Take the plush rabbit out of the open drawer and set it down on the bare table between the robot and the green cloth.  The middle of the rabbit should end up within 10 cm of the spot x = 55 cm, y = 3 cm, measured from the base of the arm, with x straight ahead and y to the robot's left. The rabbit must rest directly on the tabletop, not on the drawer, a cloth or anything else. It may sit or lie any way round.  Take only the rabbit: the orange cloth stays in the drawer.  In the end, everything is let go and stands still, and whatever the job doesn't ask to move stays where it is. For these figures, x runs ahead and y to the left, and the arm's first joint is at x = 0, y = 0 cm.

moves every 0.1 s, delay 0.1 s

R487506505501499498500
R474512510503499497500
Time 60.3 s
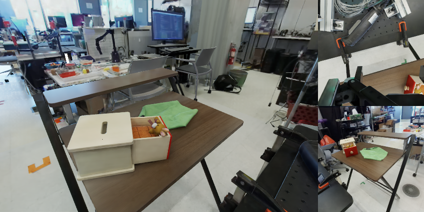C528 R574499315499599488411494456089e643402229

R471513512503499496500
R463515515504499495500
R459516518504499495500
R455517521505499494500
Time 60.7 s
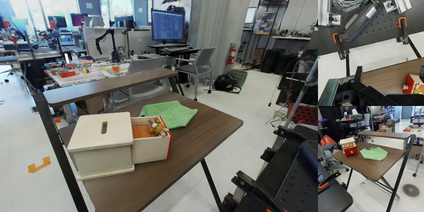C528 R566503316501600492411497454089e639399234

R463514519504499495500
R463515520504499494500
R461516522504498494500
R457517523505498494500
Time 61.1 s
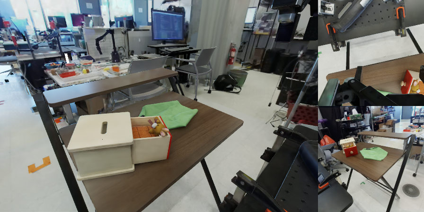C528 R556508320506600495412503452089e630396243

R463515520505499495500
R462517520505499495500
R461518521505499494500
R456520522505498494500
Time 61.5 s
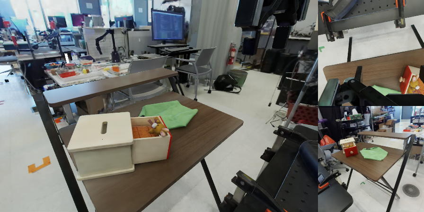C528 R545514325511599500414510451089e620395254

R462516519504499495500
R461519519504499495500
R460520520505499495500
R456522522506499495500
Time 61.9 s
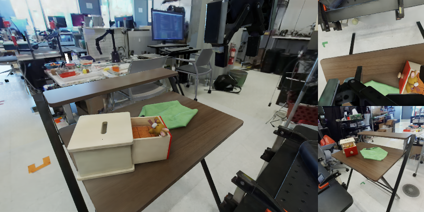C528 R537518328516599503415515449089e612396262

R462519518505499496500
R460521518504499496500
R459523519505499496500
R456525521506498495500
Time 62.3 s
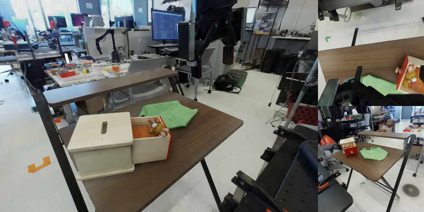C528 R527524332520598508417521449089e603400272

R463521517505499496500
R463524517504499495500
R464525518504499494500
R462527520505499493500
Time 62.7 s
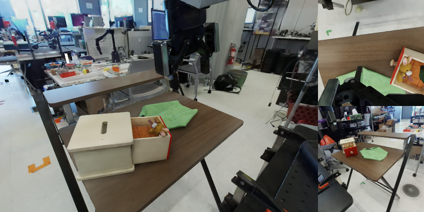C528 R517531335522597512419525448089e594405280

R469522517504500494500
R471526517505500494500
R473528518506500493500
R475528518506499493500
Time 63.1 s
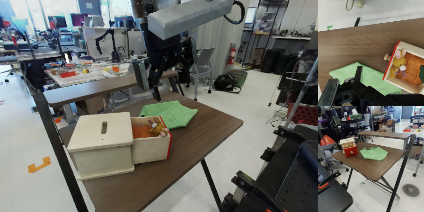C528 R507540338526595516421531447089e584413287

R476526516505499494500
R482524514504500495500
R487520513504501496500
R492516512503501497500
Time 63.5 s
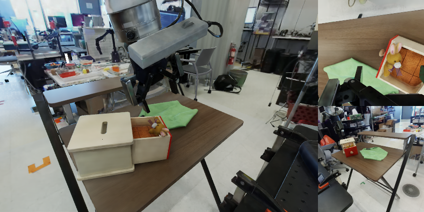C528 R502547340528594519423534446089e577419290

R494513511503501497500
R495510510503501497500
R496508509503501498500
R496508508503501498500
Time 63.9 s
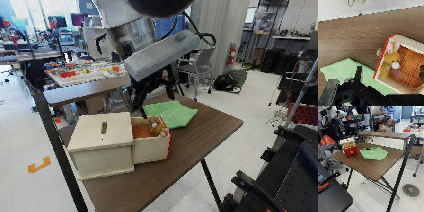C528 R500552341529594519423535447089e574423292

R496508508503500498500
R496507508503500498500
R496505508503500498500
R497502508503501499500
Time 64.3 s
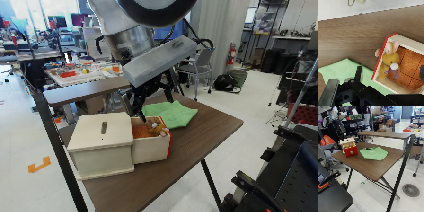C528 R500554341530594519423535447089e573425293

R498500508503501499500
R499499507503501499500
R499499507503500499500
R499500505
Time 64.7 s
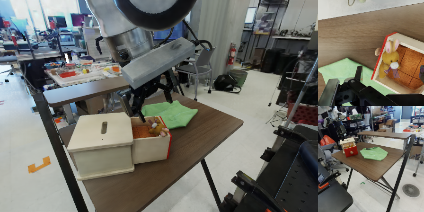C528 R499555342530593519423536447089e573426293

R499500503
hold
hold
hold
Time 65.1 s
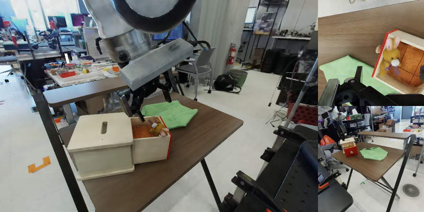C528 R499555343530593521423537448089e572426292

hold
hold
hold
hold
R502510500500500500467
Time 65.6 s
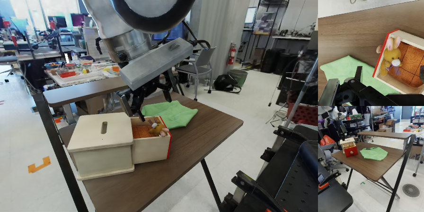C528 R499555343531593521423537448089e572426293

R504519500500500500467
R505527501500501500469
R503529501500501500478
R499524501500500502488
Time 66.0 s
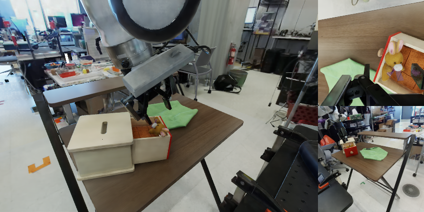C528 R501559343533592521424539449063e571428293

R496520502
R495516502500499503500
R495514502500500503500
R494511502500500503500
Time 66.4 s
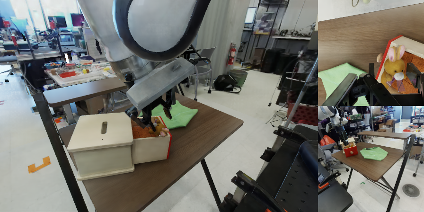C528 R502564344534592521424540449055e569431295

R494511502500500503500
R494511502500499503500
R494512501500499504500
R495511501500499504500
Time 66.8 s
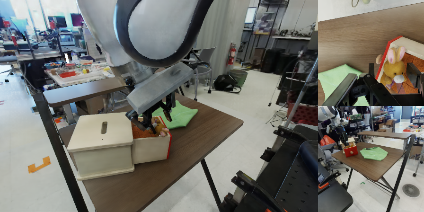C528 R502566344534592520424540449055e568432295

R495511501500499503500
R495508501500500503500
R495506501500500503500
R494504501500500503500
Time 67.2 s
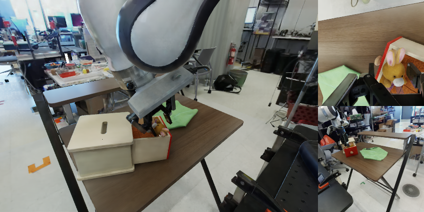C528 R503569344534592520424540449055e568433296

R494503501500499503500
R494503500500499503500
R495504500500499503500
R496503500500500503460
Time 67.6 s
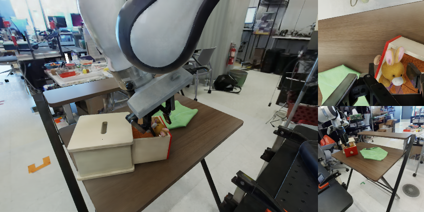C528 R502569344533592520424539449055e568434296

R498503500500500502460
R500501500500500501460
R501500499500500501460
R501500499500500500466
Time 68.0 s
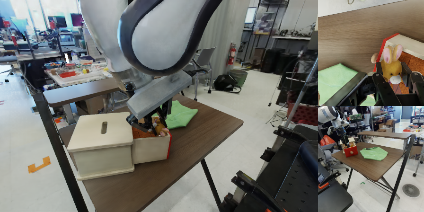C528 R501570345532593521423538449030e568434296

R502500498500500500475
R502499498500500500477
R502499498500500500477
R502499498500500500477
R502499498
R502499499
R502499499
R502499499
R502499499
R502499499
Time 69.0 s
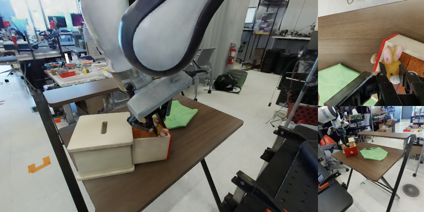C528 R501570344531593521423537449024e568434296

hold
hold
hold
hold
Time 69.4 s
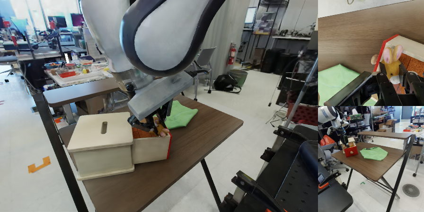C528 R501570344531593521423537449024e568433295

hold
R499489501
R499478501
R500461501499500501490
R503446501498500502490
R519450504496500503490
R534460506493500504490
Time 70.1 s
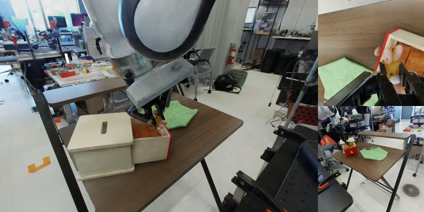C528 R500561346529593523422536449024e571429294

R542473507491500505490
R545490507490500507490
R544502507490499509490
R542509506491499509490
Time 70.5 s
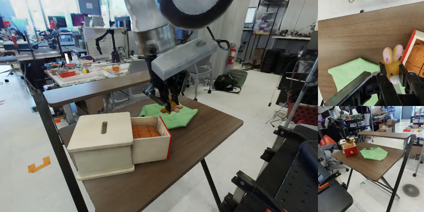C528 R512554351525595519420531449024e580420294

R539515505491499509490
R535519506491499509490
R532521506492499510490
R526527506492499510490
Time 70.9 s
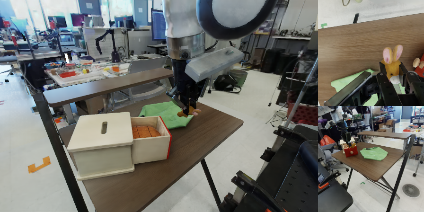C528 R525560354518598512418522447024e587417297

R521532506492499510490
R516536506492499509490
R506528505494499507490
R499530505495499506490
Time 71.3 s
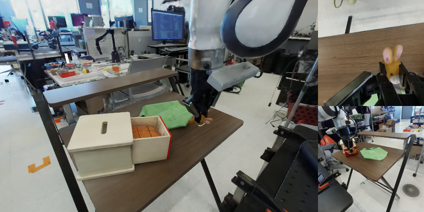C528 R535568355510599507417512446024e591418301

R493529504496499505490
R492528504497499504490
R492527506497499503490
R493523509498499503490
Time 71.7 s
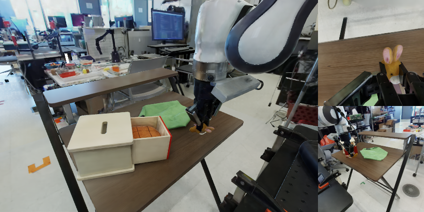C528 R536576354507600504416508446024e591422306

R492519511
R490517512
R490515512
R489515512
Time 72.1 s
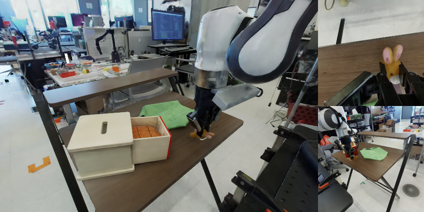C528 R537580354506600503416506446024e590425308

R490515512
R490516512
R490513511
R490510511
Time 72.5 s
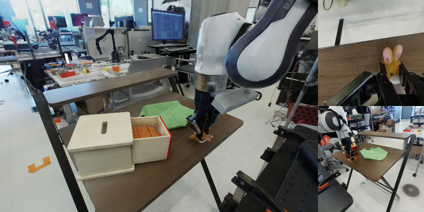C528 R537583354505600503416506446024e589427309

R490508511
R490506512
R490505512
R491505510
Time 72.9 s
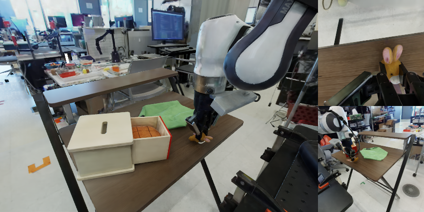C528 R536584354505600503416505446024e588428310

R494505507
R497503503
hold
hold
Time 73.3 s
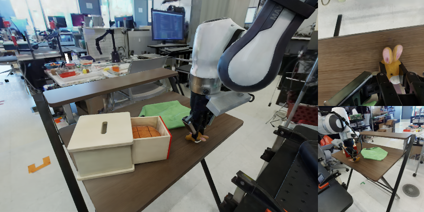C528 R534586357504600504417505444024e588430311

R502498498
R502498498
R502498498
R502498498
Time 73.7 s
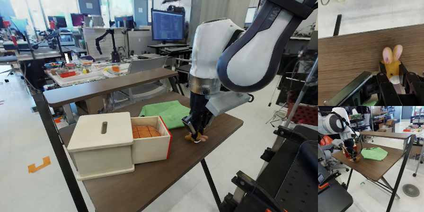C528 R534586357504600503417505445024e587430311

R502498498
R502498498
R502498499
R502498499
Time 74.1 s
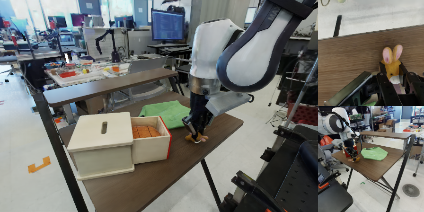C528 R534586357504600503417505445024e587430311

R502498499
R501498499
R501498499
R501498499
R501498499
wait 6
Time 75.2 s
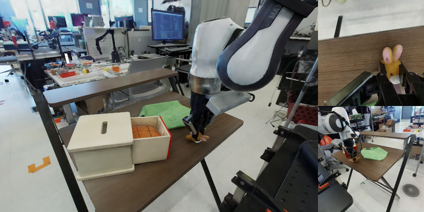C528 R534585357505600503417505445024e587430311

hold
hold
hold
R499500501500500500531
R499500501500500500531
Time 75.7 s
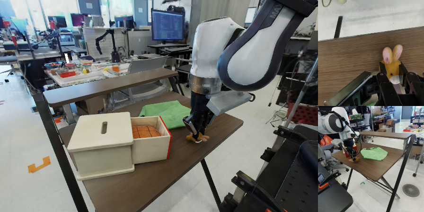C528 R534585356505600503417505445024e588430311

R499500501500500500531
R499500501500500500523
R499501501500500500515
R499501501500500500506
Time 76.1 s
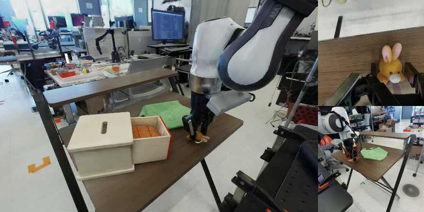C528 R534585356505600503417505445052e588430311

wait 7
R499492501
R499483500
R500465500500500500520
R501449498500500500520
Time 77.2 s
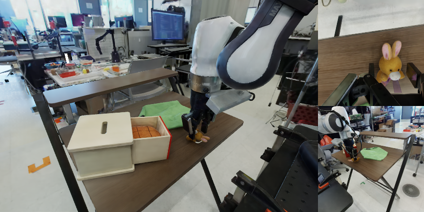C528 R534584357504600503417505445057e588428310

R502433496500499500531
R506423494499499500522
R509441492499499499513
R511463492499499499505
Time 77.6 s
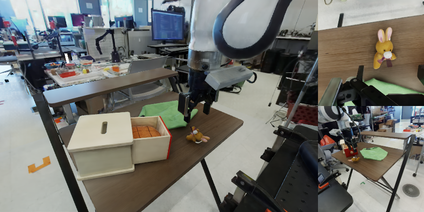C528 R531567359504600504417505445087e592420304

R511485491
R509499491
R508503492
R506502495
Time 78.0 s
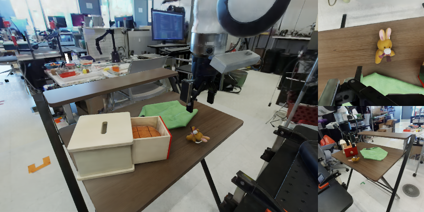C528 R533560358505600504417506445089e595415300

R504500497
R502498499
R500498500
R499497500
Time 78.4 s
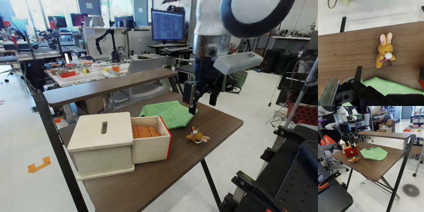C528 R534561357505600502417506444089e596415300

R499498500
hold
hold
hold
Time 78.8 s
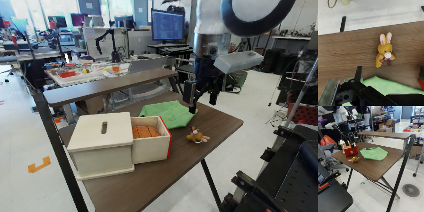C528 R534560356505600502417506444089e596414300

hold
hold
hold
hold
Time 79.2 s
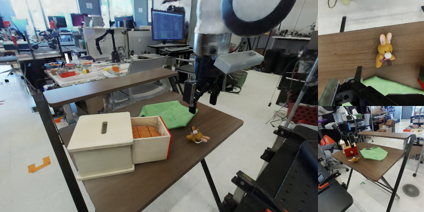C528 R534560356505600502417506444089e597414300

hold
hold
hold
hold
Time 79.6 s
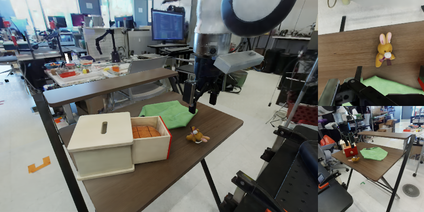C528 R534560356505600503417505444089e597414300

hold
hold
hold
hold
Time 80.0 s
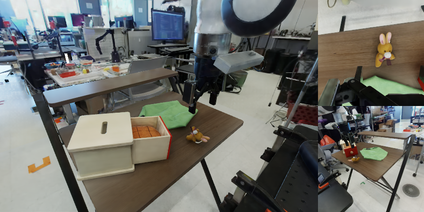C528 R534560356505600503417505444089e597414300

done
